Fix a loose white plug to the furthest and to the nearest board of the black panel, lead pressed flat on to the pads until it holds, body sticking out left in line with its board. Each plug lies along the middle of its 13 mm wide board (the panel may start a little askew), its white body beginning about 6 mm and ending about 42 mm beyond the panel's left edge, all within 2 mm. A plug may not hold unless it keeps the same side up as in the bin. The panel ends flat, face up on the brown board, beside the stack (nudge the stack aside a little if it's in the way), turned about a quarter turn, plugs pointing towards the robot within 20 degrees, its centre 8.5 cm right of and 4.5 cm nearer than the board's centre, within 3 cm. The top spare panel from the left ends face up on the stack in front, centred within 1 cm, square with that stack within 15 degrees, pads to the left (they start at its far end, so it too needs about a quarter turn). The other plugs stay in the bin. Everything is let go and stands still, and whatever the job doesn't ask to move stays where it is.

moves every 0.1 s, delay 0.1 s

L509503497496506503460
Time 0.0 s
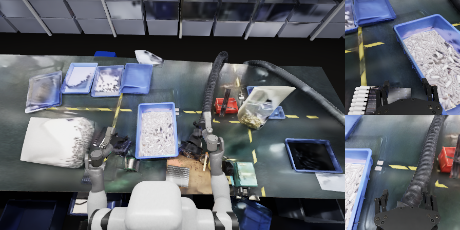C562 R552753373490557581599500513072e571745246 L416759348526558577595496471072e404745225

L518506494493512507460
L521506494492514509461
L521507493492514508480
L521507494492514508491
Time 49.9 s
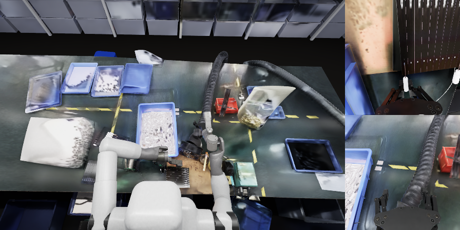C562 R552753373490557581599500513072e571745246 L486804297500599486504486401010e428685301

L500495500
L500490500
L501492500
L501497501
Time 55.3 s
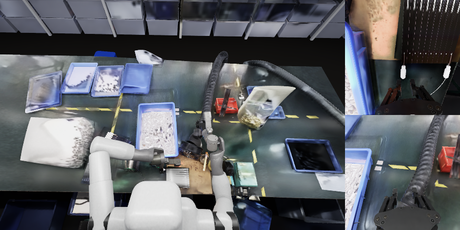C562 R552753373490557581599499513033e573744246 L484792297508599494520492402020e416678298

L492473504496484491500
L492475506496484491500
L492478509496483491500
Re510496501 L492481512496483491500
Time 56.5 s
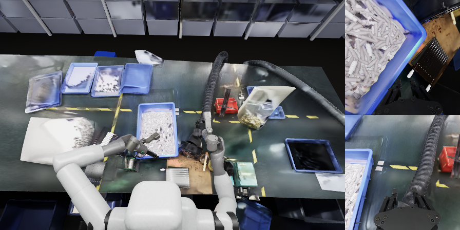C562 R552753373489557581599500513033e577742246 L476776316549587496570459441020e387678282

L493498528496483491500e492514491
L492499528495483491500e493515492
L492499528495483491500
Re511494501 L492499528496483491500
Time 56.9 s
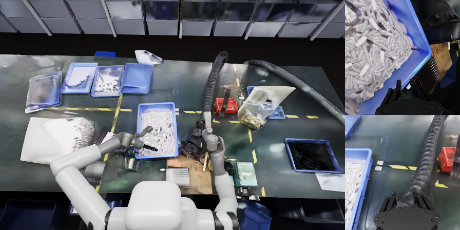C562 R552753373489557581599500513033e578741246 L474774329561579505575444466020e384682278

Re512494501 L491499525496483492500
L490499523495483492500
L488499522496483492500e493515489
L487500521496483491500e492517487
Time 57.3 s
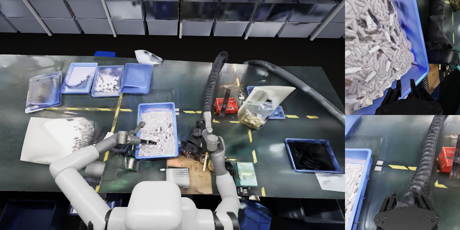C562 R552753373490557581599499513033e581740246 L471773339567572516574434488020e382685276

R489500488498495498500 L488500516496484492500
R480500477496490495500e522489497 L489500512496487493500
R478500476496489495500e524487498 L491500509497489494500
R480500476496489494500 L489500509497489495500e494513487
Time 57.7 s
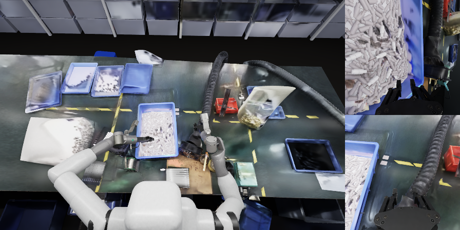C562 R546754366484562577597496524033e585738246 L467773345571566526567426506020e379691271

R477500474496489494500 L488500508497488494500e492520483
R478499476497490495500 L490500507497489494500
R478500475497489495500e519485504 L481501506497488496500
R477500473496488495500e522481507 L473499508497487497500
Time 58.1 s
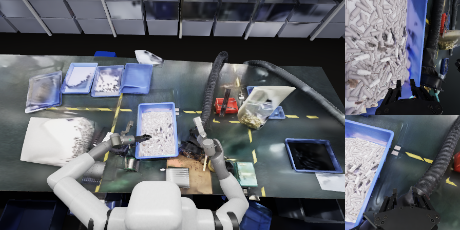C562 R537754358478567571593492537032e590735246 L462772348571563533560422518020e376696266

R481499476496489494500 L471500507497487498500
R481499478497490494500 L471500500498489499500
R480499477497490495500 L467500494498490500500
R481500476496490495500 L463501492498489500500
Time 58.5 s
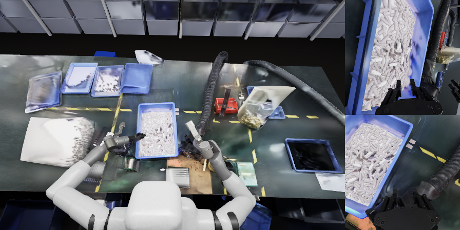C562 R528754348472572563585488551032e596729249 L450772350565563543555422530020e373704255

R489499485498493496500 L476501495499493500500
R489500486498493496500 L477502491498494500500
R484502479497491495500e511476516 L472500488498493500500
R482501477497490494500 L465502485498491500500
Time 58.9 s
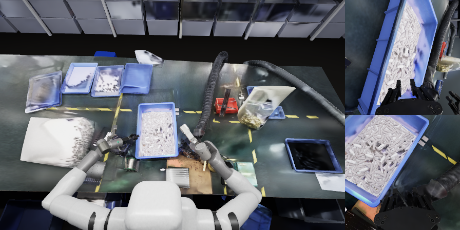C562 R520754339469577555577487563032e601721254 L437772347559564550551423539020e371706244

R489500485498493496500 L477502488499494500500
R489502485498493496500 L477502488499494501500
R486506479497492495500e504479517 L471501487498493500500
R483506477496490494500 L465502485498491500500e502507470
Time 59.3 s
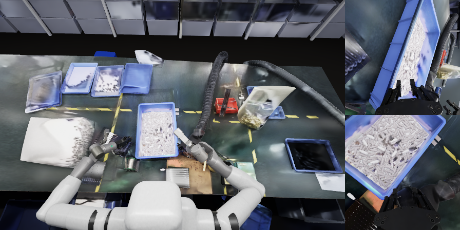C562 R513755331467581548568485572032e603714260 L426772343553565554548424545020e369706234

R490503486498493496500 L477502489499494500500
R490505486498493497500 L478503488498494500500
R486509479496491496500e498484516 L471501487498493500500e504506476
R484510476496490495500e495481520 L466502485498491500500
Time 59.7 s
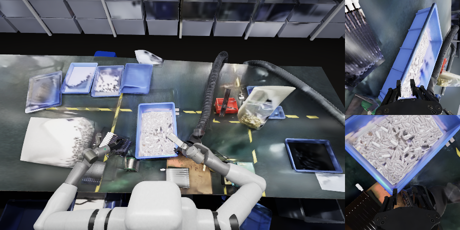C562 R508758324466585540558486580032e602709266 L414772339548566558543425551020e370708225

R490506486498494496500 L478502489499494500500
R490508486498494496500 L478502489499494501500
R488513480497491495500e492489515 L472501487499493500500e513518477
R486516477495490495500e490486518 L467502485498491500500e518525475
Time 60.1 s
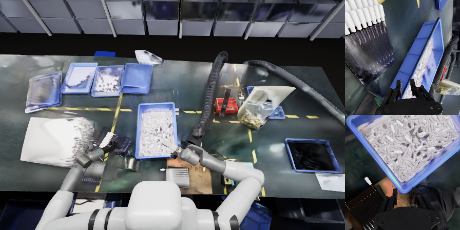C562 R502762317467589533547485587032e599705272 L403772334541568560539427556020e371709218

R492510486497494497500 L477500491499493499500
R492511486498494497500 L477502490500494500500
R489515481497491495500 L471507486499492500500e515516483
R487519476495490495500e483487520 L467510482498490500500e519520482
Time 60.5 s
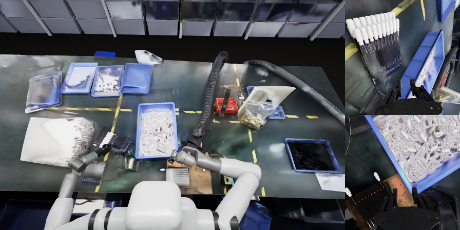C562 R497767310469592525536487593032e596702278 L392774329535569563533428561020e376715211

R493512487497494496500e489484516 L478504490499493500500
R495513489498494496500 L479507489499494500500
R491518486497492496500 L475513484499492500500e516515489
R490522481495490495500e478488518 L471518480498491500500e521519488
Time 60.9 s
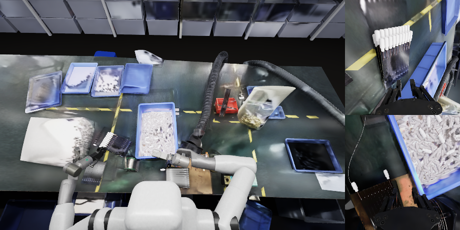C562 R493772305471594518526489596032e591698283 L384776326529570565528429564020e380720206

R494515489497494496500e483482516 L481510489499493500500
R497516495499494495500 L482510490500493500500
R495522493497492495500 L479516485499493500500
R494525490496491495500 L476522480498492500500e518515494
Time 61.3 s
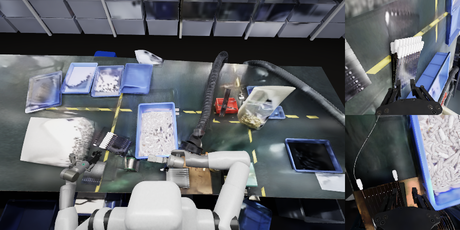C562 R489779300475596510514493599032e583694289 L375782320521571567521430568020e386725202

R497518494497494496500e479482513 L483515487499494500500e518516497
R499516496498496497500e480479512 L487511491500494499500
R501516501499495497500 L487509492500495500500
R501516499498496497500 L488510491499495500500
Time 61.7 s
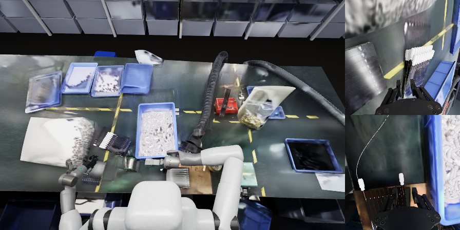C562 R487788297478598503502497600032e574689295 L367789315515572568515431571020e392730200

R500512500498497497500 L490509492499496500500e510509500
R500510499499498498500e485488506 L492508493e511510501
R500508500500498499500e486487505 L494505496500497499500
R503507502500498498500 L494503497
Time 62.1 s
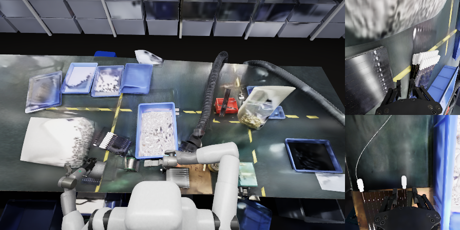C562 R486792297481598501497499600032e568687297 L364792312512573567512432572020e394732200

R502507501 L494504496500498500500
R500507500499499499500 L494504496
R500507499e489493503 L495505496500498500500
R501505499499499499500e491492503 L496504496e508507502
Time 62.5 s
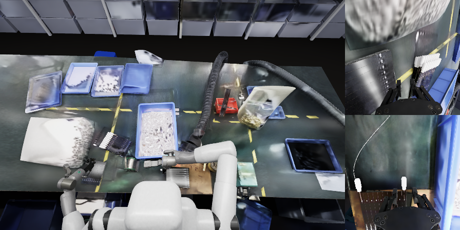C562 R485794296482598499495500600032e565685298 L361793311510573568511432572020e395732200

R503502502 L498502497e507506502
R502501502
R502501501
hold
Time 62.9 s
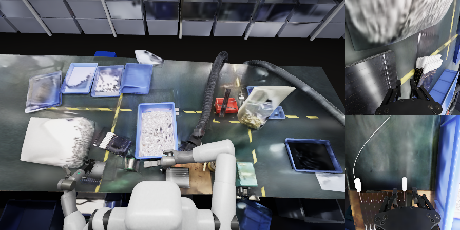C562 R486794297483599499494500600032e563684298 L361794310510573568510432572020e397734200

hold
hold
hold
R501508501500502500500 L500508505500500500480
R501515502500503500500 L500514509500500500480
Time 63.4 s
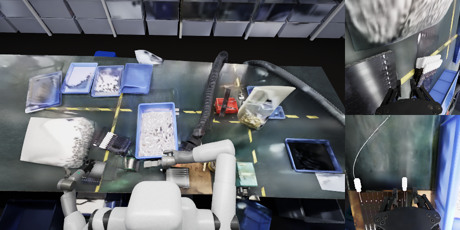C562 R486795297483598499495500600032e563685298 L360795311510573568510432572011e397734201

R501517501500503500500 L501514509500500500490
R500509499 L500507505
R500507498 L501506504
R499508499 L501508505
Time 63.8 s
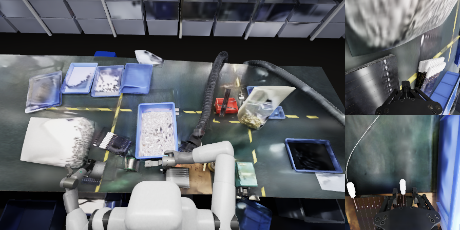C562 R486800298482598500498500600032e563688298 L361799313509573568510432572000e397735204

R500509499 L501508505
R500505498 L500504503
R500505498 L500503503
R499506499 L500505504
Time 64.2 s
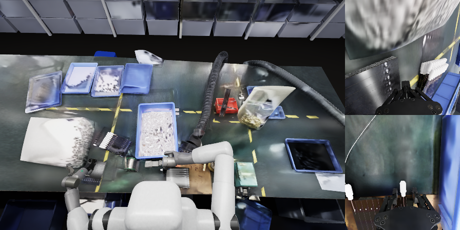C562 R486802298483598500498500600032e562689298 L361801314510573568510432572000e397736205

R499508499 L501506504
R499507499 L501506504
R500504498 L500503503
R500502498
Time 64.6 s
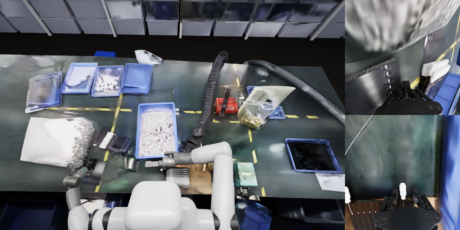C562 R486804298483598500498500600032e562690298 L361803316510573568510432572000e397737207

hold
hold
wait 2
R499500500500500500467 L500501496
R500500500500500500467 L500501492
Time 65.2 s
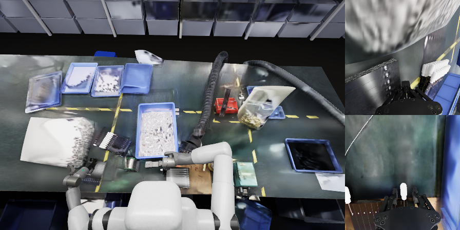C562 R486805297483598500498500600020e562691298 L361803316510573568510431572000e397736206

R500500500500500500480 L499501487
R500500500500500500490 L498502484
R500496500501500502490 L497504477
R500493500502500503490 L497505471
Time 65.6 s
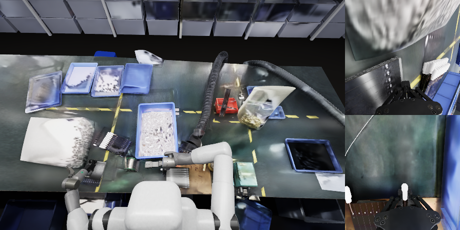C562 R486804297482598500498499600010e563691298 L360803311510572569510431571000e397735203

R500491500503500504490 L497505468
R499490501503500505490 L497505469
R509493492501493503490 L497505469
R518497484500485502490 L497505469
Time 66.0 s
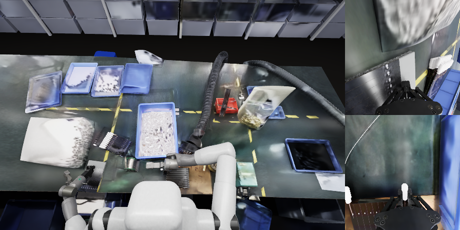C562 R487802297477597503495496600010e566689297 L359803302510572569510431571000e399733197

R525500480500482500490 L498505476
R527500480501483500490 L499504484
R526499479500483500490e518492495 L500498492
R527499479500482499490e520496494 L500492496
